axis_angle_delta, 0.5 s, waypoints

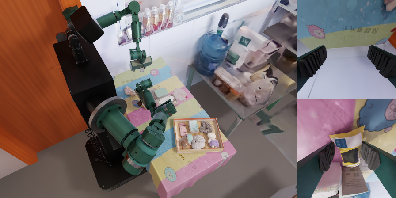R 286 80 25, 24 12 -96, -11 99 10, 50. L 349 321 162, 8 48 -88, -99 12 -2, 79. Camera -75 -649 1230, 27 52 -81, 89 -46 0

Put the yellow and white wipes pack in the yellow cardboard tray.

right position: -0.5 -0.8 -0.1; rotation: -0.41 -0.64 0.65 4.9; gripper: 5.0
left position: 0.0 0.0 0.0; gripper: 8.0
